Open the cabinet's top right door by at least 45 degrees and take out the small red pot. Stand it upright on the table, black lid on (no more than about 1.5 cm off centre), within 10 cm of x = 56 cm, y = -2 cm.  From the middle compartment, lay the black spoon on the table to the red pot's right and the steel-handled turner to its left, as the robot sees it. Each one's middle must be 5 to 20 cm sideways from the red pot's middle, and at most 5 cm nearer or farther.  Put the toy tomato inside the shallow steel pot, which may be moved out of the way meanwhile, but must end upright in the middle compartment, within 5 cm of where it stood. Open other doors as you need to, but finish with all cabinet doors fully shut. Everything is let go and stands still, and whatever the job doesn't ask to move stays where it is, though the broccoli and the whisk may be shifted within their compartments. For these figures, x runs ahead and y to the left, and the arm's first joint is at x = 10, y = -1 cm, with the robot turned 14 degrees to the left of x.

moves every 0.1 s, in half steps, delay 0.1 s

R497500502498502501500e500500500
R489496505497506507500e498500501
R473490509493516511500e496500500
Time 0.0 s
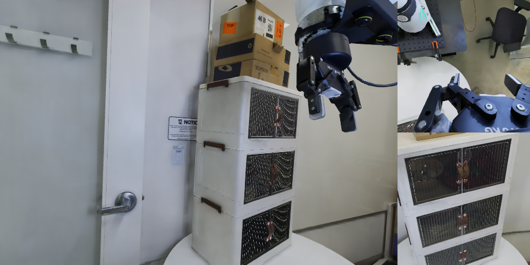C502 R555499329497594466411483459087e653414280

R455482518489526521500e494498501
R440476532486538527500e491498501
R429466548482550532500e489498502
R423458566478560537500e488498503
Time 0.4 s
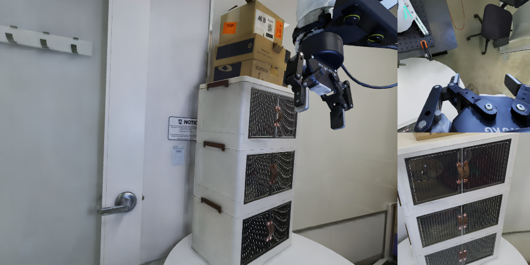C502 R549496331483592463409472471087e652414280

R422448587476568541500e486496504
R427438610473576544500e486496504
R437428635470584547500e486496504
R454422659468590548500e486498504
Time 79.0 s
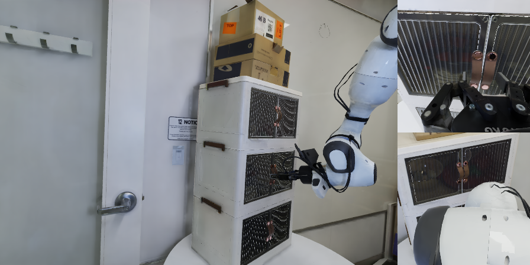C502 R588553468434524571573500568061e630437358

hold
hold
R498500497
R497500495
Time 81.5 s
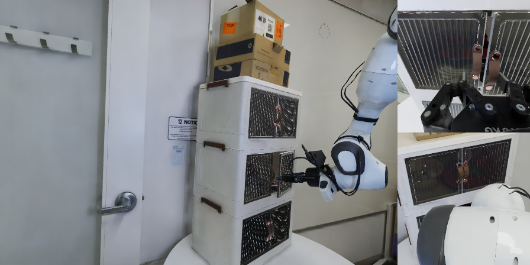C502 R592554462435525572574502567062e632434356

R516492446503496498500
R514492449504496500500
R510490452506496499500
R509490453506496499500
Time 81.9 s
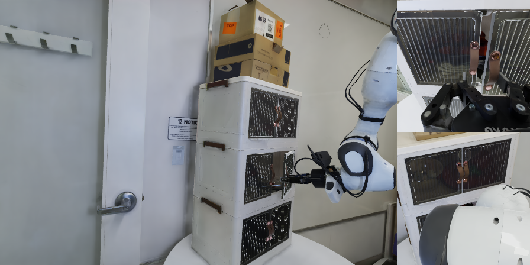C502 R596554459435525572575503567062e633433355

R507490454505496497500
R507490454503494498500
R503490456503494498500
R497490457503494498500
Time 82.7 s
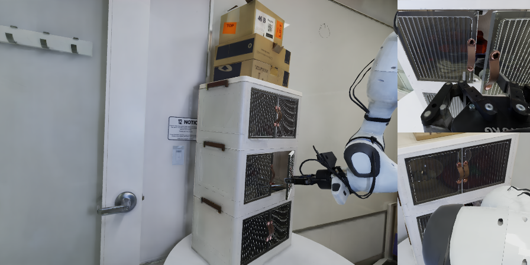C502 R600554457435525572574502567062e635433355

R487488463
R482490467
R478490469503494501500
R477490470
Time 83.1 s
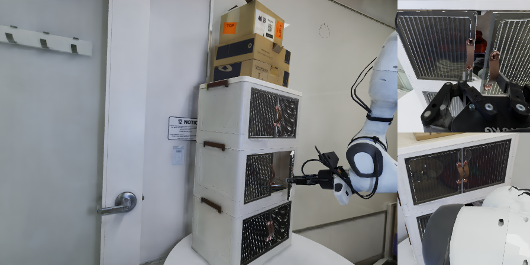C502 R601554456435525572575501567062e635432354

R477490470
R477490470
R477490470
R477490470
R501490483502502499500
R527492498501508497500
R536480478503512482500
R544472461506518468500
R543464460509514457495
R534458460511508453495
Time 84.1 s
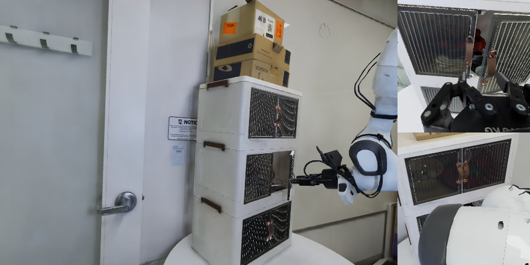C502 R604553453440529574576494565061e635429350

R525458473511498453490
R518464484513490452494
R516470492513484452489
R511476495513478452495
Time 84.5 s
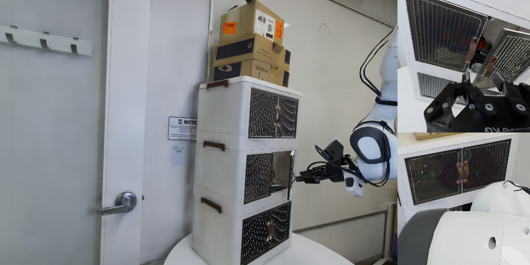C502 R606548448444538574570473566050e634423341

R511478498513478452490
R510478501513476452495
R509478504513476452489
R507476507513476452493
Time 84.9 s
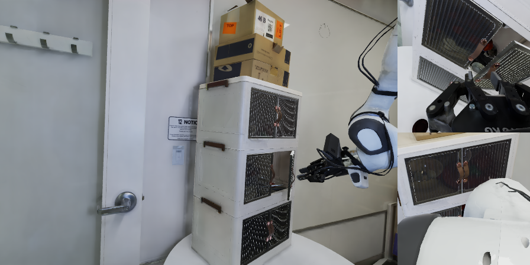C502 R606545446444547569551454573040e634420336

R509476511513478452489
R507476512515476451494
R507476512515476451490
R507476512513476452495
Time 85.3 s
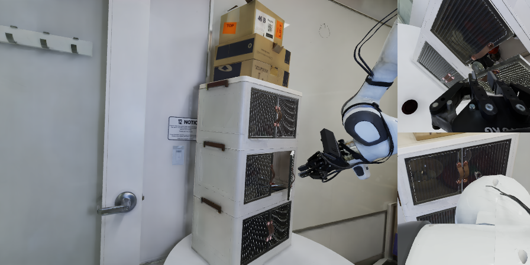C502 R605542444446556564528440575028e633418332

R507474512513476452490
R505474511513476452494
R505474511515476451489
R502474511515476451494
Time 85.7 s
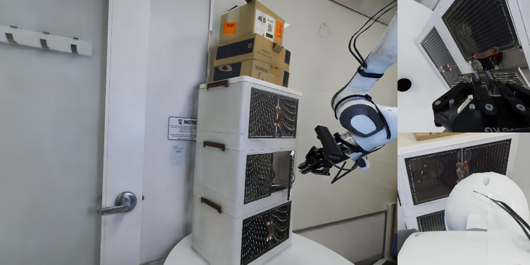C502 R605539443452564560502432574017e632417329

R501476509514476454490
R499476510514476454494
R484482524513476459492
R469488538511476465500
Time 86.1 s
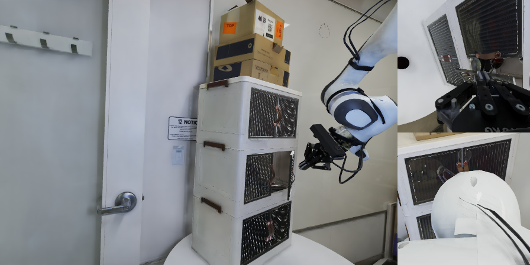C502 R604537443459571557475431568006e631416327

R454498559509482476500
R444510577505490485500
R445522583504496491500
R445526594
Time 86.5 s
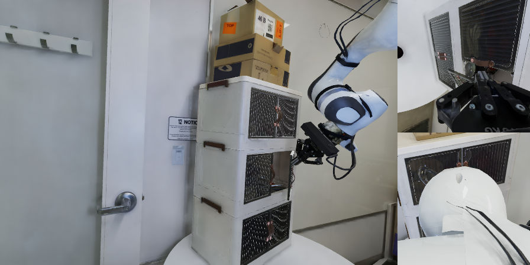C502 R597534447460572556461431561002e628417328

R447524601501506497497
R457520590502508499497
R479518574500512500498
R501518556499512498500
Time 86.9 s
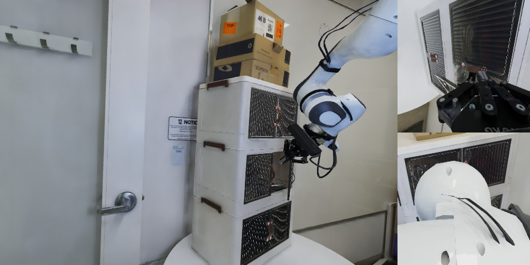C502 R590535456459572556459430559000e625421336

R524516532499514498500
R538514516499516498500
R555512506497518499500
R567512499497518499500
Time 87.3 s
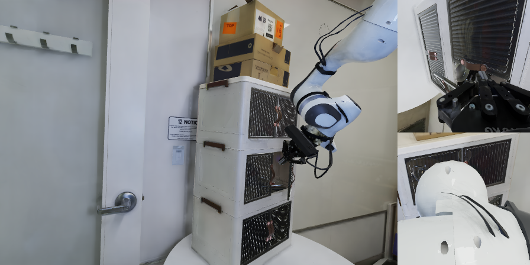C502 R591536459462573557460431561000e624422338

R573512493497518499500
R575508489497518499500
R574502490497516499500
R575498492497516499500
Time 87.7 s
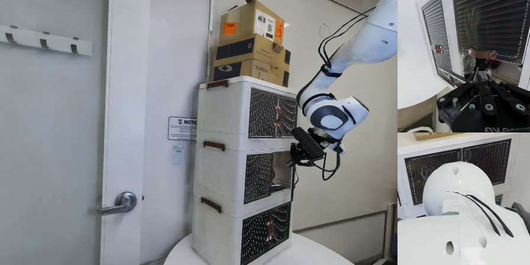C502 R601539458467574558463433565000e625422338

R574498495497516499500
R575498496497516499500
R574500499497516499500
R573500500497516499500
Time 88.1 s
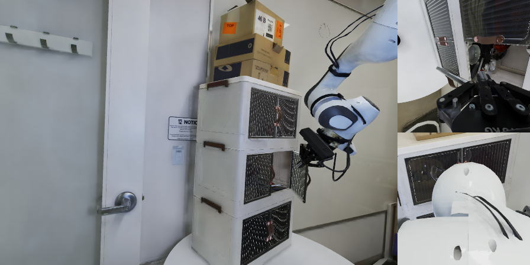C502 R611539457471575559466434567000e627421337

R570500504497516499500
R570500507497516502500
R569500509497516502500
R568502512497516502500
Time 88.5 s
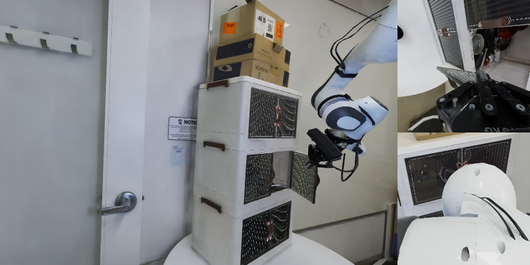C502 R621540457475576560470435570000e629421337

R567502518497516502500
R566504520497514502500
R565508526496514500500
R563510530496514500500
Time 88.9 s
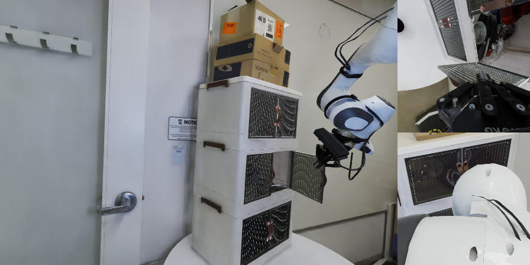C502 R630539459479577560473436572000e631421338

R544512527497512502500
R541512533497512502500
R537512538499512503500
R538512543499512503500
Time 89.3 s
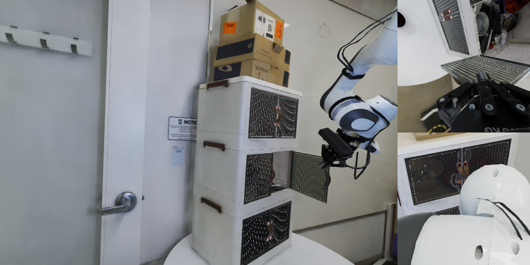C502 R636539460481578559476438575000e632421338

R531512540499510503500
R528512539498510501500
R524512539498508501500
R524510539499508503500
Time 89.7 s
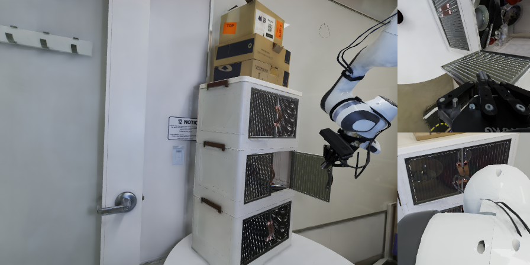C502 R640540462483579559478438576000e632422340

R524510539499510503500
R526510538499510503500
R526512538501510502500
R521512534501508502500
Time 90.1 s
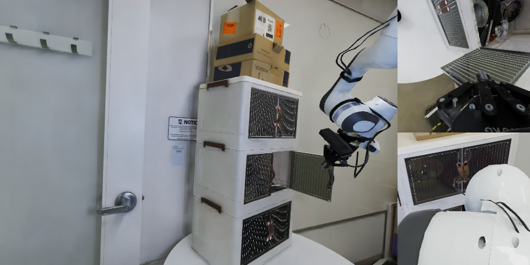C502 R642540464484579559480439576000e632423342

R517510532501506502500
R515510528501506502500
R513508525501506502500
R513508525
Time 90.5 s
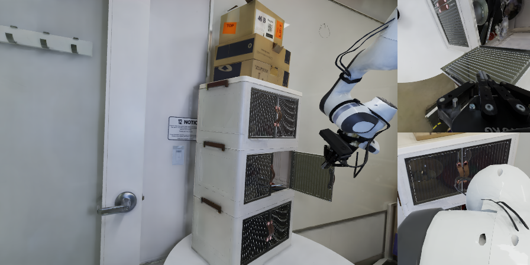C502 R643540465485579559480439577000e632424343

R512508523
R511508522
R507506515
R504504510
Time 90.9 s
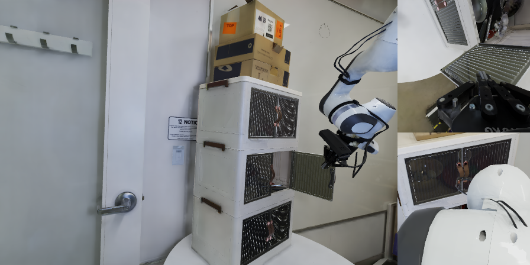C502 R644541467486579560482439577000e632425344

hold
hold
R496496498
R498496497
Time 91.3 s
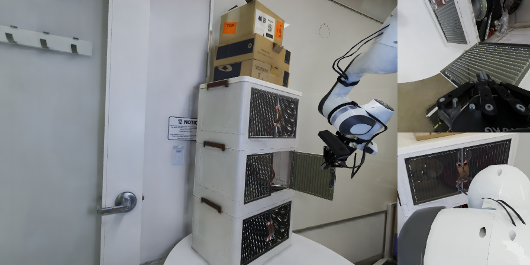C502 R645542469486579560483439577000e632426346

R497496495
R497496495
R497496495
R498496497
R498496497
R498496497
R471504483500492500500
R445510471503484501500
R425516457503478501500
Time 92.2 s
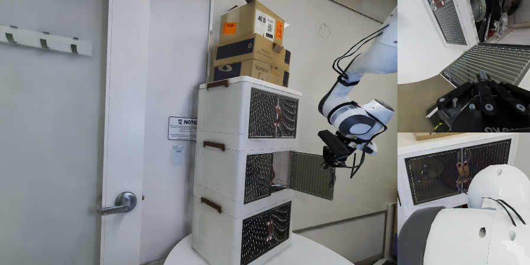C502 R643542468485578560482438576000e632425345

R412520448504474500500
R410520445504472500500
R414520447504472500500
R414520459504472500500
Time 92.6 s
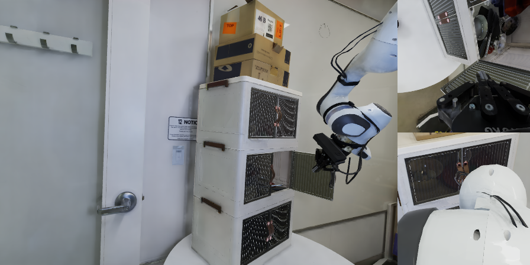C502 R630545464476577560475436572000e630425344

R411522470504472500500
R419520479504474500500
R421524497504474500500
R422530515504474500500
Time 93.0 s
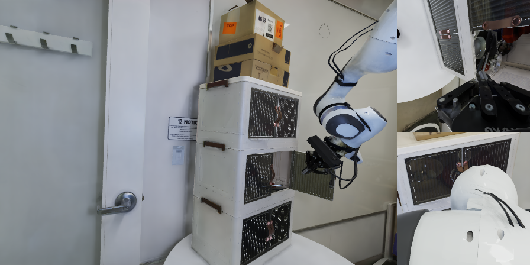C502 R617547461467574558466433566000e628425344

R425536527504476500500
R425542541506476499500
R424546551505476497500
R426548555503478498500
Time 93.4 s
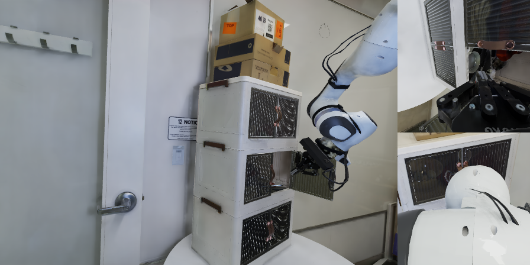C502 R605548463458571556460430559000e626427346

R430550562502482496500
R434554568501488495500
R439556573500492496500
R441558576499496494500
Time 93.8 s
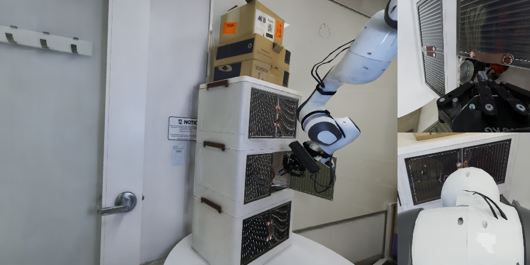C502 R594552470452569554456428553000e623433352

R448550546497498495500
R454542517497502495500
R479526489494504494500
R500510477493506493500
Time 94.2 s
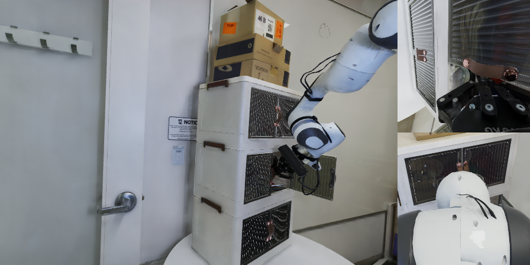C502 R586556476451569553454428552000e620438357

R519498465493506493500
R526490451490506492500
R535484434489506490500
R541478421489506490500
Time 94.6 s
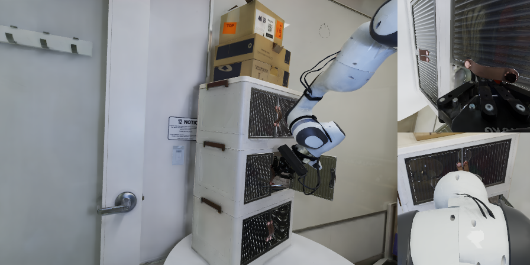C502 R587555474453570553454429553000e620437356

R538476413489506490500
R537476407487506489500
R531476406487504489500
R524476405487504489500
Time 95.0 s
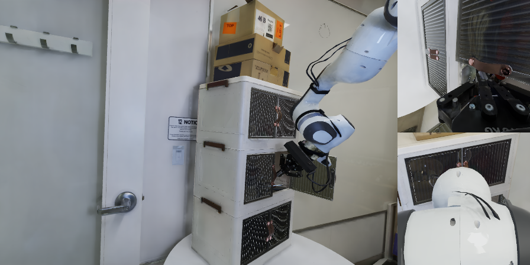C502 R592552465456573552453432557000e622431350

R516476403488504491500
R510476402488502491500
R503476402489502493500
R494474403489502493500
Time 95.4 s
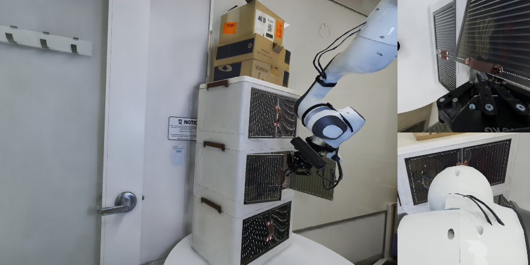C502 R596548456460577550452436561000e624425342

R485470406491502494500
R476468407491500494500
R465466409492500495500
R457464411491500496500
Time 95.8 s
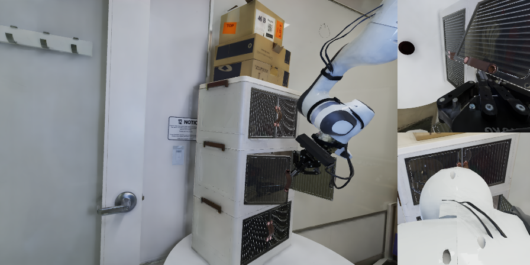C502 R598546445465580548452440564000e625420335

R448462412492498498500
R441462414492498498500
R433464417493498500500
R425466419496498500500
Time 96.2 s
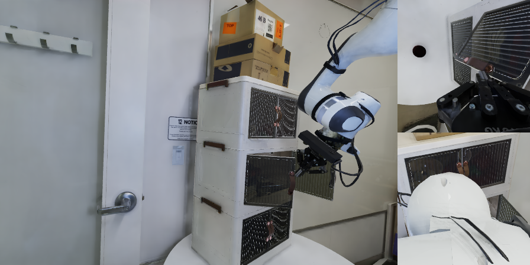C502 R597543435468583545451444567000e627417327

R443478422495500496500
R466490425495502491500
R474496431495504491500
R474496434495506491500
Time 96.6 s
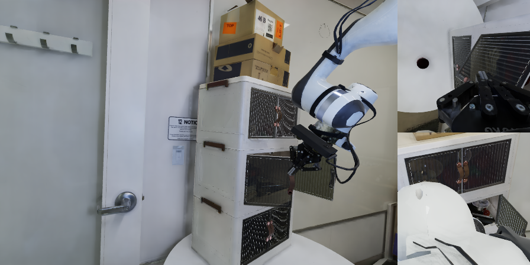C502 R586540425466584542451446568000e627414320

R468496440495506491500
R465494442495506491500
R474494457499504494500
R481494465500504496500
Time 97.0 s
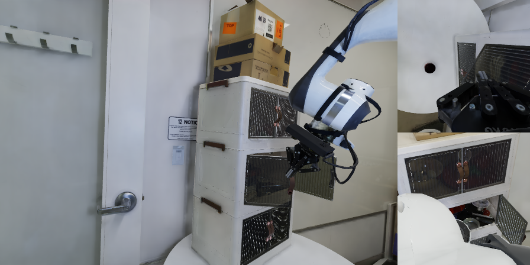C502 R580540418470587539450451571000e627413316

R483494473
R483494475500504496500
R480494475500504496500
R485494479
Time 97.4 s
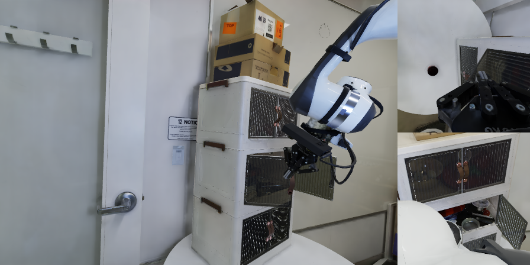C502 R577541414471588538450452572000e627413314

R489494481
R491492485501504497500
R490492487
R489492486
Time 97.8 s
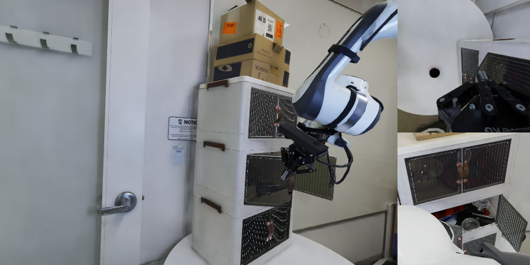C502 R574541412472589537450454573000e627413313

R488494484501502497500
R486494485
R490494487
R494494490
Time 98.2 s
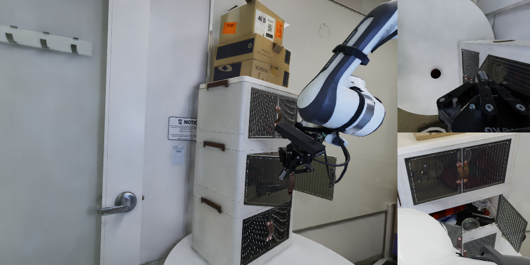C502 R572541410473589536450455574000e627413313

R497494495
R500492496
R500492496
R500494496
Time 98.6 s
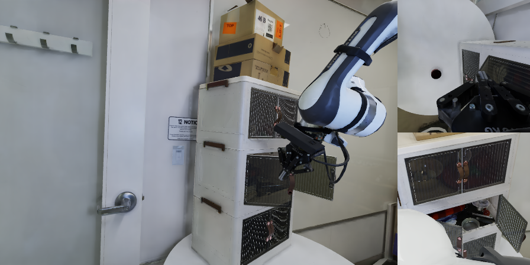C502 R571540410474589536450455574000e627412312

R500494496
R501496497
hold
hold
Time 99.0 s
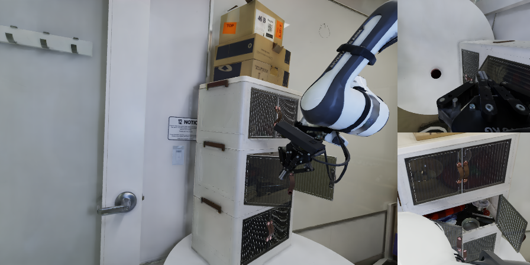C502 R571540409474589537450455574000e628412312

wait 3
R517500516
R537498529501498502500
R554498542503494501500
R557494552504492502500
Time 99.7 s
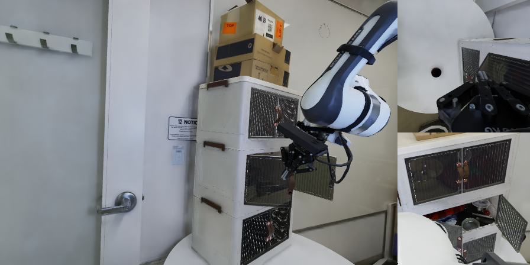C502 R575540410474589538451454574000e628412311

R551494553502490503500
R546496552500488504500
R542496554500486504500
R542498554500486504500
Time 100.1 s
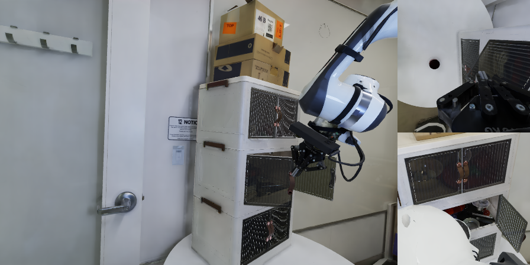C502 R586539417473588539449453572000e630412312

R543500558503486505500
R545502562503486505500
R545506566503486505500
R544508569503484505500
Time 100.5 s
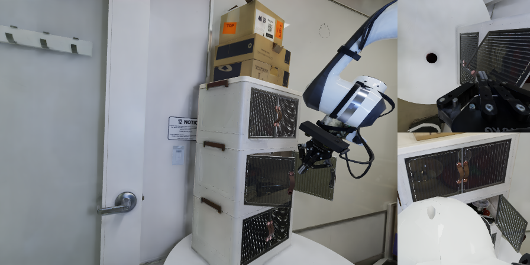C502 R594537423470587539447451569000e632412314

R542510573504482507500
R538510578505480509500
R537512583507478507500
R536512586507478507500
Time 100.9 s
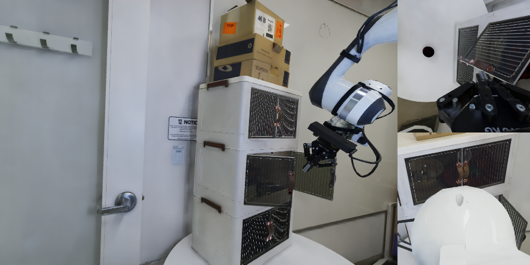C502 R602537430465586538443448564000e632413318

R505514593506482506500
R476516599506486506500
R444518600505490504500
R426522597504492502500
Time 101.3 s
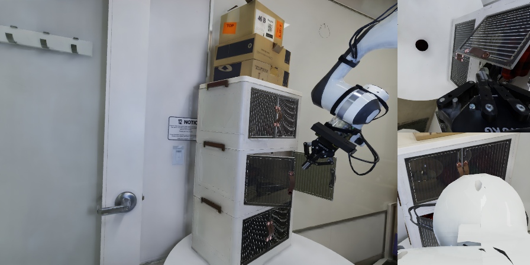C502 R605537440461584538441445559000e632415325

R433522578501494502500
R439522546
R449518520
R463514497
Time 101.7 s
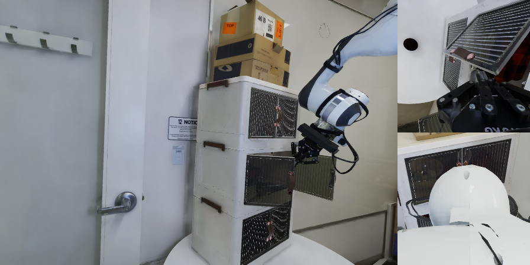C502 R596538448459583537439445557000e629418332

R473510483
R482508471501502497500
R488508458
R488504449499502498500
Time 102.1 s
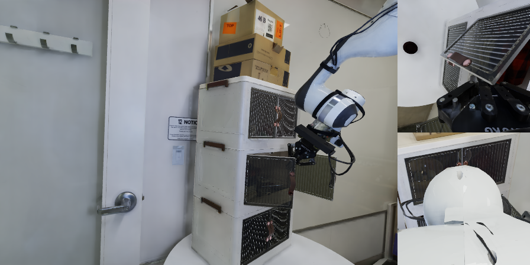C502 R593540446459584536438445557000e628418332

R487498445
R485496446499502498500
R484496444499504498500
R481496442498506497500
